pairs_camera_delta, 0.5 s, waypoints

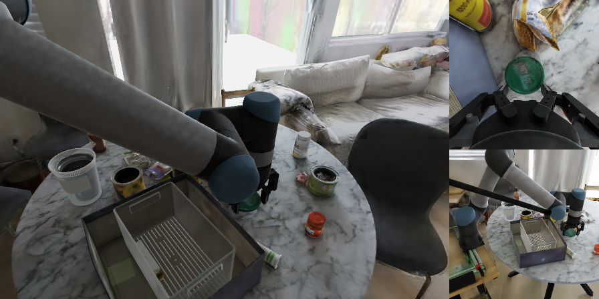R 67 146 657, -3 82 57, 91 -22 36, 75. Camera 557, 2 -82 -57

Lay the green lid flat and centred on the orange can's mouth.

position x=-15 y=-24 z=-12 rotation rx=+0.2 ry=-4.0 rz=-2.9 grip=-10
